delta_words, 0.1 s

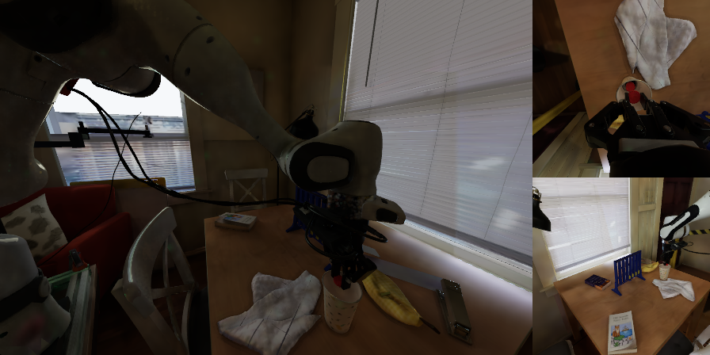R 173 317 300, 0 100 -3, -29 3 96, 30. Camera 453, 0 24 97, 100 0 0

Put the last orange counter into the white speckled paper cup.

R right 4 down 12 away 3 tipaway 2 ccw 1 close 30
